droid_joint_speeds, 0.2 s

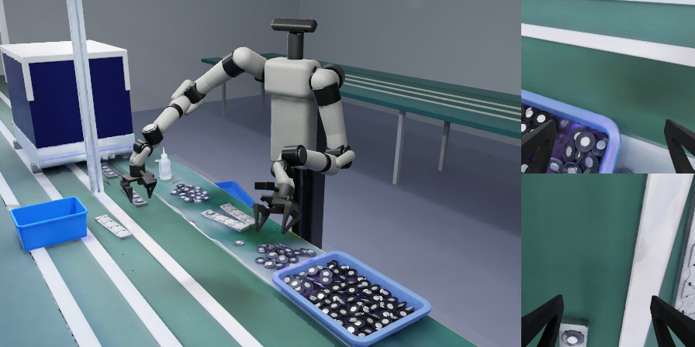R joints -24 55 -33 -89 -22 26 -68, 498 -375 87, 0 1 -100, 96 -28 0, 72. L joints 3 17 3 -120 3 66 -3, 590 282 185, 73 13 -67, -2 -98 -20, 89. Torso joints 680. Base. Camera 1660 1020 825, -76 -55 -34, -59 81 0

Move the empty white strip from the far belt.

[0.00, 0.00, 0.00, 0.00, 0.00, 0.00, 0.00, 0.18, 0.00, 0.00, 0.00, 0.00, 0.00, 0.00, 0.00, 0.01, 0.000, 0.047, -0.014, 0.03]
